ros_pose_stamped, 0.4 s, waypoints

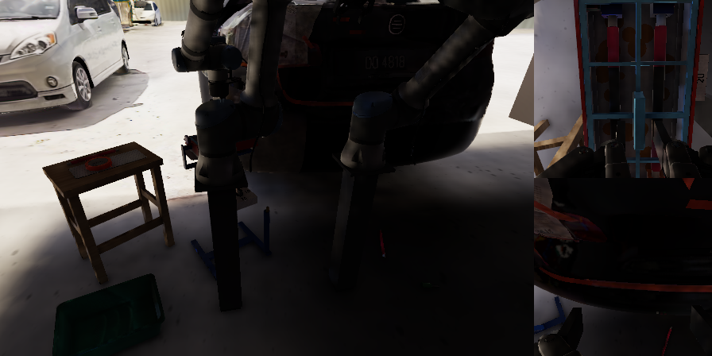R 381 -311 1031, 49 -1 -87, -1 -100 1, 88. L 325 217 675, 0 0 -100, -93 -38 0, 26. Camera -888 276 1096, 85 -18 -49, -20 -98 0
right_pose: {position: {x: 0.3807, y: -0.3107, z: 1.0313}, orientation: {x: 0.968, y: -0.001, z: 0.252, w: 0.006}}
right_gripper: {position: 0.0876}
left_pose: {position: {x: 0.3245, y: 0.2166, z: 0.6746}, orientation: {x: 0.829, y: -0.559, z: 0.000, w: 0.003}}
left_gripper: {position: 0.0262}

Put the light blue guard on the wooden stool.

left_pose: {position: {x: 0.3233, y: 0.2163, z: 0.6459}, orientation: {x: 0.829, y: -0.559, z: -0.001, w: 0.003}}
left_gripper: {position: 0.0261}
